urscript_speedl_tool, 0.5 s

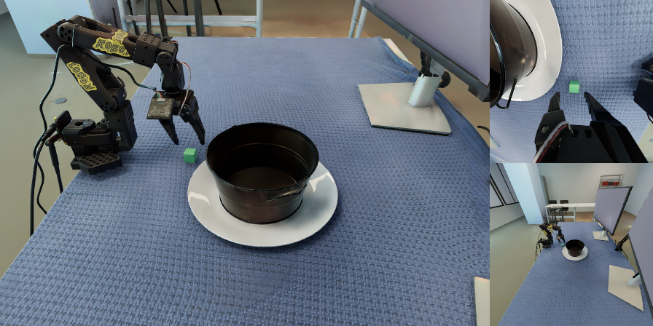R -116 339 495, 1 100 -3, -99 1 11, 41. Camera 388, -1 63 78, 100 2 0

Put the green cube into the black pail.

speedl(in_tool([0.000, 0.002, 0.030, 0.05, -0.01, 0.04]), a=5)
rq_move(163)
